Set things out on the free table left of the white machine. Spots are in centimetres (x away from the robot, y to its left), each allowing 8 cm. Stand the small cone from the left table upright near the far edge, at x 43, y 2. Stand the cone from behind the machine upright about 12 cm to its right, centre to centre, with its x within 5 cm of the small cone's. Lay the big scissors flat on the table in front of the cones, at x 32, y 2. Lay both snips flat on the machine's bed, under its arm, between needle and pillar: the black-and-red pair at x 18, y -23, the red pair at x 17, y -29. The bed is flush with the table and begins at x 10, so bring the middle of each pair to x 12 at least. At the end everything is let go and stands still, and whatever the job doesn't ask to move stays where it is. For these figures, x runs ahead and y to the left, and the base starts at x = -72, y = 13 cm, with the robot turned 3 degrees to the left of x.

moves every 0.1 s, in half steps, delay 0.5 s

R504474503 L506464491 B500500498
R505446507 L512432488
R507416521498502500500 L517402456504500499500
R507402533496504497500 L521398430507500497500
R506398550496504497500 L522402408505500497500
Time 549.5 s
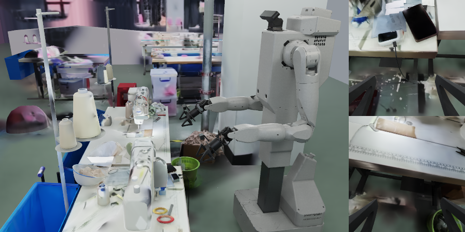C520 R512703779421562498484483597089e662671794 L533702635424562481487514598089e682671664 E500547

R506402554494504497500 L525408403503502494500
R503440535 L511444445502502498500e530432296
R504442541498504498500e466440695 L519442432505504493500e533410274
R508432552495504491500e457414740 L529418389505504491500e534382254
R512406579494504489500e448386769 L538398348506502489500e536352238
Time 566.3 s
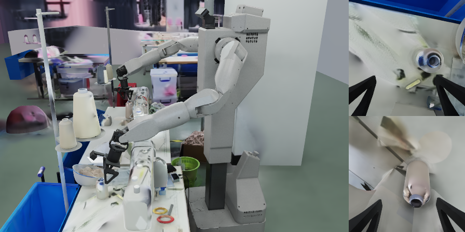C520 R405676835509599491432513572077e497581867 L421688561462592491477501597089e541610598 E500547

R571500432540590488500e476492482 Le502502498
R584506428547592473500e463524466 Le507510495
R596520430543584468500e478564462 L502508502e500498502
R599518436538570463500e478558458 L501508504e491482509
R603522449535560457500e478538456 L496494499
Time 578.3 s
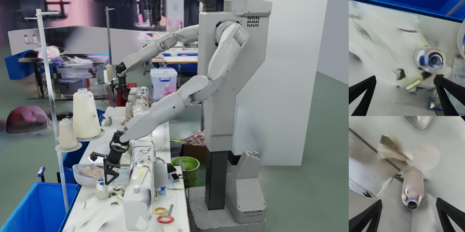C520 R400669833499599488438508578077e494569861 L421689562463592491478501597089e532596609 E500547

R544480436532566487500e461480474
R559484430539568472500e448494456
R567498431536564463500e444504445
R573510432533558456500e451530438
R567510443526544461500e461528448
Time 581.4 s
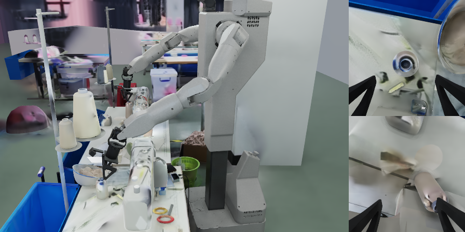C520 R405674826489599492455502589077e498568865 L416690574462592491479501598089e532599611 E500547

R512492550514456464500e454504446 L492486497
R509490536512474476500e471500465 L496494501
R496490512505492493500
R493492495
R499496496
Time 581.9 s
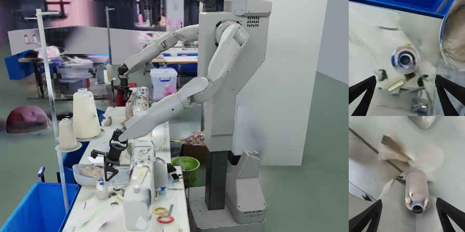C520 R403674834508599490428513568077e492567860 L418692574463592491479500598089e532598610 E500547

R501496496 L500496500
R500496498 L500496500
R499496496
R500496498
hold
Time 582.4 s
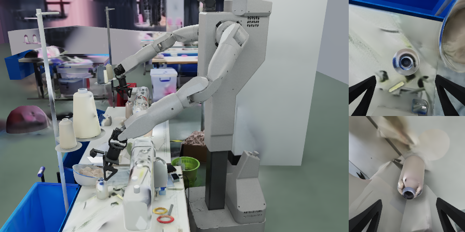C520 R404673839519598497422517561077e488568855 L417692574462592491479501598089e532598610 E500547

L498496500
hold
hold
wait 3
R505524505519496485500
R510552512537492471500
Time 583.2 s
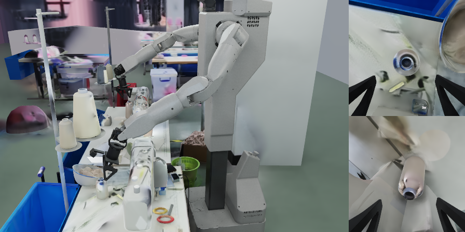C520 R404673839519598497422517560077e487569853 L417691574462592491479501598089e532598610 E500547

R511576510543488470500e453578382
R525596494537488469500e464600365
R533590497528492478500e485590397
R532576505516496486500e501574427
R522544499505498493500
R511512508
R496492510
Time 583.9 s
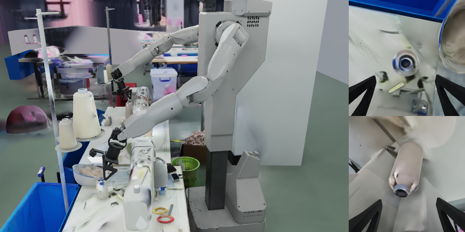C520 R406681843533593517422517561077e483576842 L417691574462592491479501598089e532598610 E500547

R495492505
R497494504
R501496504
hold
R499496504
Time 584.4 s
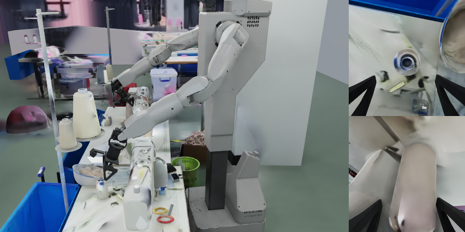C520 R410692842539589524422518560077e481587830 L417691574462592491479501598089e532598610 E500547

hold
hold
hold
hold
hold
R500498498500500500468 L490518500
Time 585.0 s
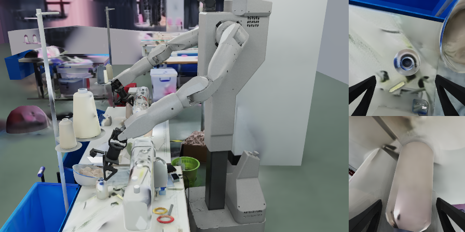C520 R410692843539589524422518560077e481587830 L417691574462592491479501598089e531598611 E500547

R500498500500500500468 L480540499
R500498500500500500481 L471554504
R500496500500500500487 L462556521
R500496500500500500487e515522545 L462544521e420530583
R498500502500502502487e519536549 L468536511e448540549
R496496501504498503490 L485528508
R495486493504494503490 L498518498
R476474458503476509490 L505510491
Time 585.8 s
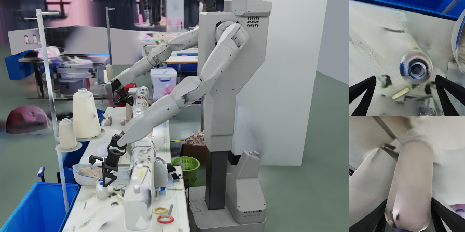C520 R410691842539589525422517560059e481587832 L415701571463592491478501598089e522600620 E500547

R459462425502460516490e505490523 L505506493
R457460394500450516490e504496515 L500504498
R478476381498446512490 L497504504
R489486373499448506490 L497502504e503504494
R488484365500450502490 L500504502e505504493
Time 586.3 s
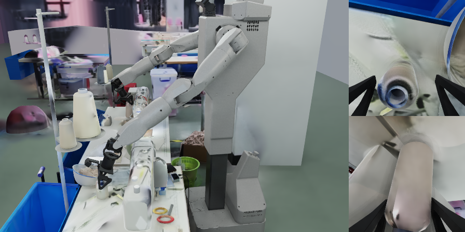C520 R408688842535589529418514555059e483589839 L410705574462592491479501598089e513604629 E500547

R473480356500450500490e473514441
R462476349498450498490e469520424 L502498490
R460494348499450494490 L501502494
R462508353501450492490 L505506497
R446512362505450495490 L504506499e505506495
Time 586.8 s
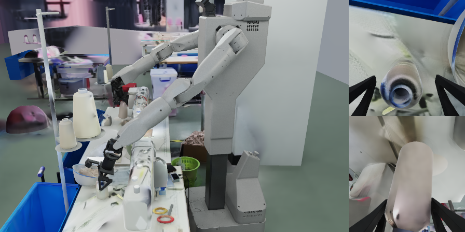C520 R400681811510591540401507510059e481587834 L410706575462592492479500598089e512604629 E500547

R436512361507450493490e475528344 L499504508
R434520375507454495490e487534334 L501508504
R438534379507456495490e500538316 L509510495
R460548405507466493490e510540332 L503502494e503504496
R475558423505474493490e521540339 L497500504
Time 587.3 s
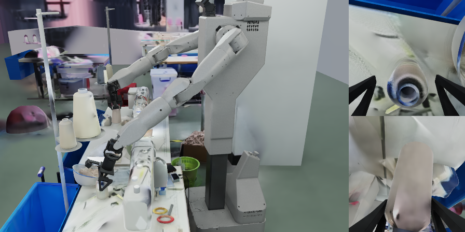C520 R391681782500591542405512472059e475590816 L410704573462592491478501598089e512604629 E500547

R488554444503484494490e522534370 L502506500
R496544461503490496490e522528396 L504508499
R502530474e516520434 L500504498
R502516484 L495500503
R497504491e503508494 L495502507e503504496
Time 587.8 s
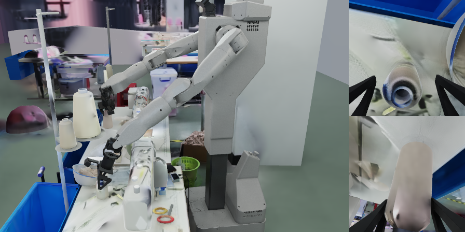C520 R379684765492589544414516451059e473594789 L409703574461592491479500598089e513604629 E500547

R495500503e501508508 L499504504
R495498503e498508514 L505506497
R496498499e498508514 L505504495
R497504504 L505504493e493500505
R500504502 L503504494e486498514
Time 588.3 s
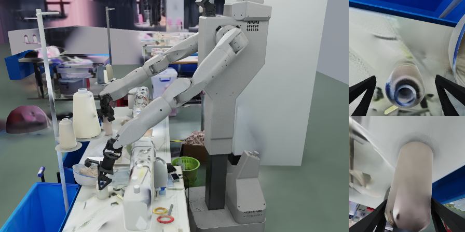C520 R379691758491589544417518447058e476598772 L409704574461592491479501598089e513604629 E500547

Re498502512 L493498505
R502496490e497500518 L478486523
L487488508e491496509
R495498507 L516508476e487502518
R501498504e498500512 L516510488
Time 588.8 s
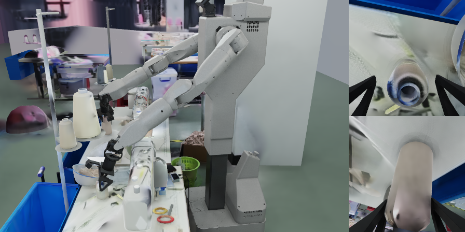C520 R379691762491589545416518449058e476599771 L414707570464593489477503597089e514605627 E500547

L498504514
R498496500 L495498509e493498507
hold
hold
L504502499
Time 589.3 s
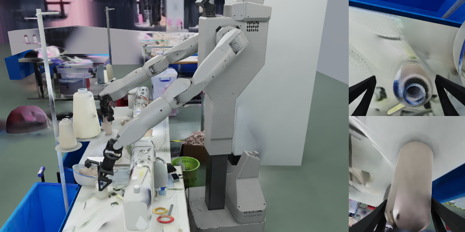C520 R379691759491589545417518447058e477599771 L411704571463592489478502598089e513604628 E500547

hold
Le493496505
Le493496505
Le493496505
Le493494503
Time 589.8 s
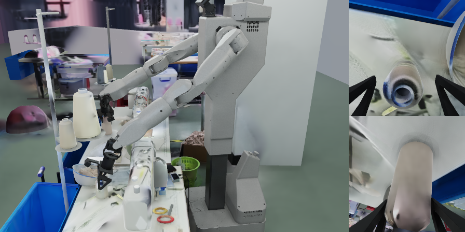C520 R379691759491589544417518447058e476599772 L409704574462592491479501598089e514605628 E500547

Le491494503
L498496500e491492503
L496496499e491492503
Re501504504 L496494499
Re501504508 L488486498
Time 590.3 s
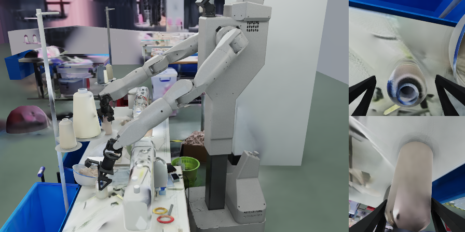C520 R379691759491589544417518447058e476598772 L410705573462592491479501598089e514605628 E500547

Re501504508 L488486498
Re501504508 L498494498e503498494
Re501504508 Le508502489
Re500504510 L502496498
Re500504510 L510500487
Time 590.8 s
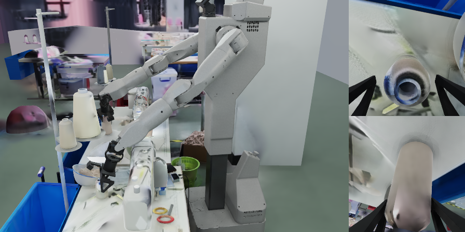C520 R379691760491589545416518448058e476598772 L411706573462592491479500598089e513605629 E500547

Re500504512 L507502493
Re500504512
Re498504512 L495496507e505500495
Re498504512 L490496515e508502489
Re498504512 L496494501
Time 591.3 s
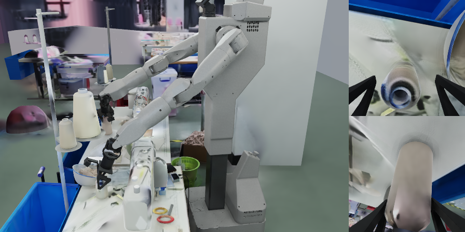C520 R379691760491589545417518448058e476599772 L410705573462592491479501598089e513604629 E500547

L508500487
R499502504 L510502487
L505500495
Re499502508
Re498502510 L499502506e495502507
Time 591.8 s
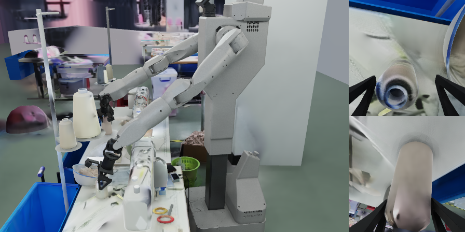C520 R379691758491589544417518447058e476599772 L408704575461592492480500598089e513605629 E500547

R498498498 L499502504e493500509
R497496495 L503506505
R498500500 L501506506
Re501504508 Le491496505
Re500504510 L497496495
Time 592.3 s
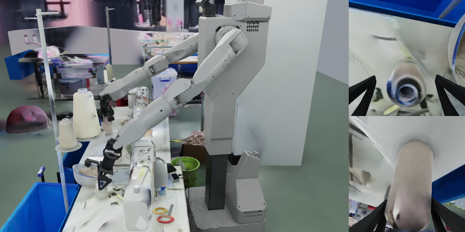C520 R379691760491589545417518448058e476599772 L409703572461592491479501598089e514604628 E500547

Re500504510 L496496499
Re501504508
Re500504510 Le493496503
Re501506508 Le491494505
Re501506508 Le493496503
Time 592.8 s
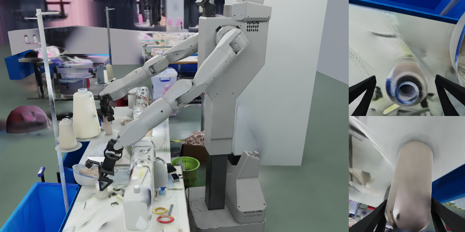C520 R379691760491589545417518448058e476598772 L411705573463592491478501598089e514605628 E500547

Re500506510 L504504499e493496503
R502502498e500506510 Le493496503
Re501506508 Le493494503
Le493494503
R504504501 Le491494503
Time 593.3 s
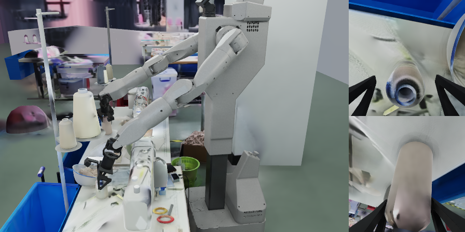C520 R379691760491589545417518448058e476598772 L409704573462592491479501598089e514605628 E500547

R504504501 Le491494503
Le491494503
Le491494503
Le491494503
Le491494503
